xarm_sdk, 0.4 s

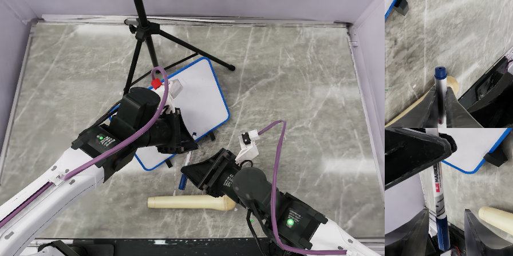R 216 2 151, 59 64 -49, -16 -50 -85, 34. L 283 0 151, 26 -72 -64, -19 -69 70, 9. Camera 141 8 738, 29 -1 -96, 0 -100 1
right.set_servo_cartesian([216.3, 1.7, 151.4, -119.8, -11.0, -36.5])
right.set_gripper_position(339)
left.set_servo_cartesian([282.6, -0.2, 151.0, 132.4, -18.2, 3.9])
left.set_gripper_position(87)

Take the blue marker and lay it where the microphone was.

right.set_servo_cartesian([206.3, -13.1, 162.8, -118.9, -11.6, -37.5])
right.set_gripper_position(338)
left.set_servo_cartesian([272.0, 22.8, 150.5, 132.7, -16.4, 2.1])
left.set_gripper_position(0)
